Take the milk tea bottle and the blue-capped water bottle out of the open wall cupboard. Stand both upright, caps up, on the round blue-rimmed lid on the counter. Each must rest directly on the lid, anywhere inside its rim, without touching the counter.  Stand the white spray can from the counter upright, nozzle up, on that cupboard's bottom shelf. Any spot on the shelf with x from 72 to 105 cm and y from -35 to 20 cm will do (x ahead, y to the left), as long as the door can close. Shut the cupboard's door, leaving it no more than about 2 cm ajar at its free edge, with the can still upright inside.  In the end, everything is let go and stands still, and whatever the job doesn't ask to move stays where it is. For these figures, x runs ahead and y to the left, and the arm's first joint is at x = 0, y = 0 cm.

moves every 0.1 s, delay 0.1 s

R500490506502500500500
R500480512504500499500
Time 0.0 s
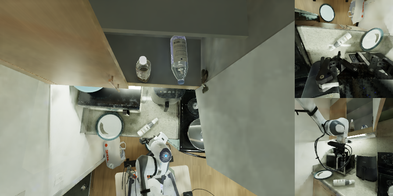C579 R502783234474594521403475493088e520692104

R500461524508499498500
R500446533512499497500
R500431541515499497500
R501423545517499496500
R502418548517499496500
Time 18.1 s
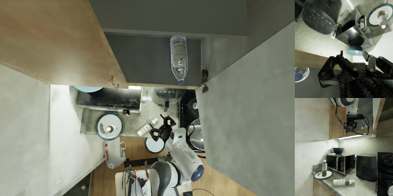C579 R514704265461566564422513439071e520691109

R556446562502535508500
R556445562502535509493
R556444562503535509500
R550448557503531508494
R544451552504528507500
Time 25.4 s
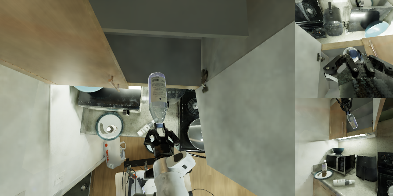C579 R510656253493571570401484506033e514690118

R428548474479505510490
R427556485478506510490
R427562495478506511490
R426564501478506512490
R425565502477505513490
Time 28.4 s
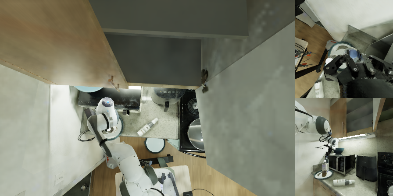C579 R405789264457586473454505589033e490718177

R495498491
R495498491
R496498491
R499498492
R501497494
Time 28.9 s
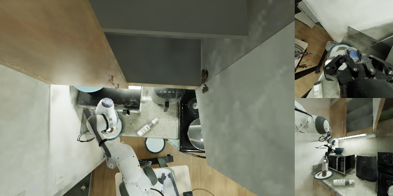C579 R403789263456586473454504589033e489717176

R502498497
R502499499
hold
hold
hold
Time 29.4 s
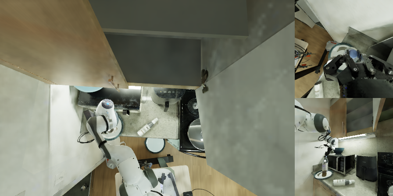C579 R404788262456586473454504588033e490716174

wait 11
R499502501
R499503501
R499503501500500500525
R499502501500500500525
R499501500500500500525
R499500500500500500518
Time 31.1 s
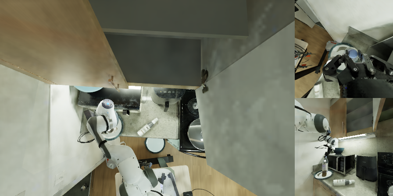C579 R404789262456586473454504589044e490716175

R499500500500500500510
hold
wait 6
R502490501
R504479501
R513473499501499498500
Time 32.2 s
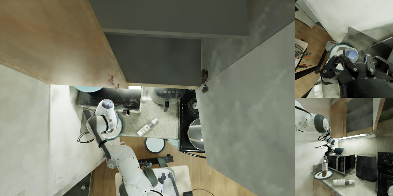C579 R403788263456586474454503589058e490716175

R521470495501497496500
R537481488503495493500
R550492483505493491500
R567509475508490488500
R581521466510488485500
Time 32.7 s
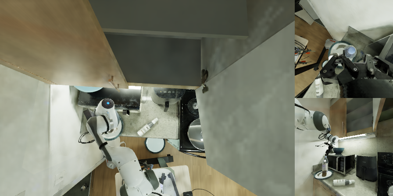C579 R409781264459588477450500587058e492713172

R591529462511487484500
R595533459513487484500
R597536459512489485507
R598538460512490485507
R597541463511492486509
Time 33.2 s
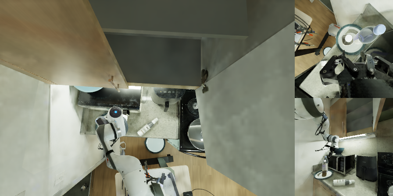C579 R437793257477596484438498579063e498702160

R595543467510494487500
R593546471508497489509
R591547475507498490507
R588548478506500491512
R585547481506500491506
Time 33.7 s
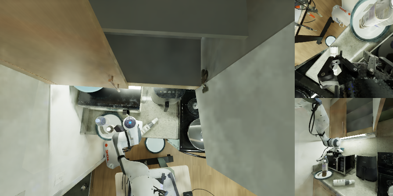C579 R469810252490599494435499576077e504696150

R575541482505500492509
R566536483504500493500
R549527485503499494506
R536521488502499495500
R522513490502498497500
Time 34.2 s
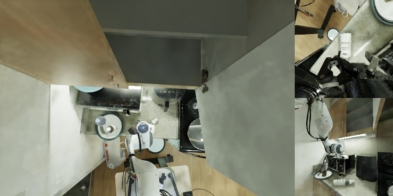C579 R493826249497600499438499578087e508696150

R513507492501498498500
R509503492501497498500
R508501493500497498500
R508501493500497498500
R508501493500498498500
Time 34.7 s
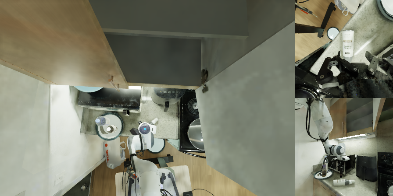C579 R496828249498600500438499578088e508696151

R507500493
R505499494
R503497496
R501496497
R500496499
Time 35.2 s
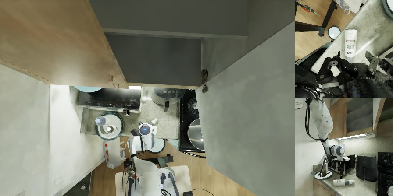C579 R497829247500600500437500577088e508696150

R500497499
hold
hold
hold
hold
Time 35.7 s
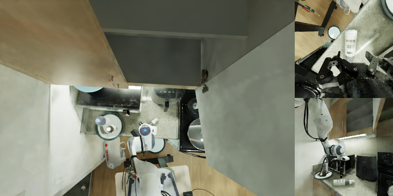C579 R498828247500600500437500577088e509696149

hold
R500510501
R500519501
R500530501
R500538503
R500543504
R499545505
R499540505
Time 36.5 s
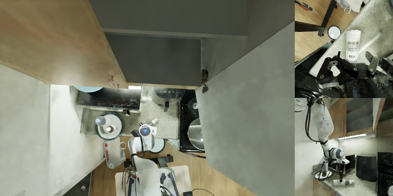C579 R498837246500600500437500577088e508698154

R498534505
R497523505
R497513506
R496507506
R496504506
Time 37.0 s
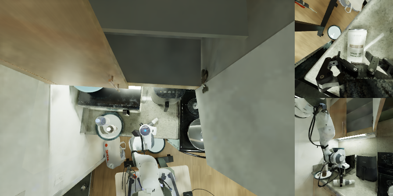C579 R499846245501600500436501577088e507701160

R496504506500502501460
R496504506500502501460
R496504506500502501460
R496504505500501501460
R497503503500501501460
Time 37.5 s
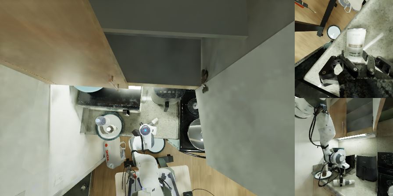C579 R498846246501600500437500578062e507701161

R497502501500500501460
R498499499500500500460
R498499499500500500460
R498499498500500500460
R498499498
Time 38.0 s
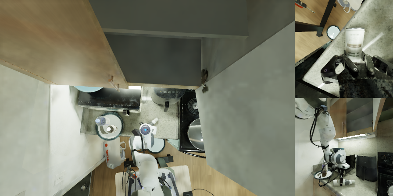C579 R498846247500600500437500578053e507702161

R498499498
R498499498
R498499498
R498489498
R498479498
R498469498
R499460497
R501465495
R502473494
R502483493
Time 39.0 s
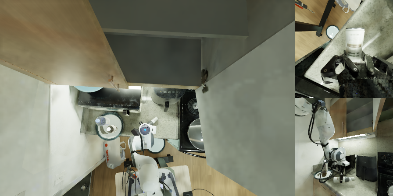C579 R497839249500600502437498578053e507700158

R503490492
R503492492
R503492492
R503492493
R503493495
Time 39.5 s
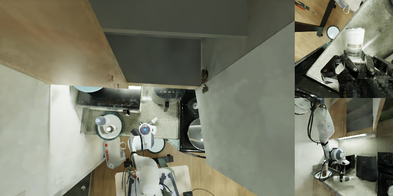C579 R497838248500600500437499578053e507699156

R502496497
R502499497
R501501498
R501502499
hold
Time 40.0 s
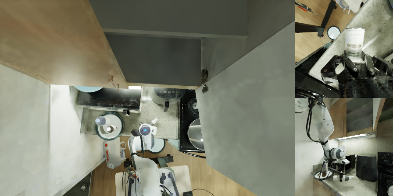C579 R497836246500600500438500578053e508698154

hold
R501500502
R500500502
R500500502
R500500502
R500500502
R500500502
R500500502
R500500502
R500500502
R500500502
R500500502
R501489504502496499490
R502478507503492498490
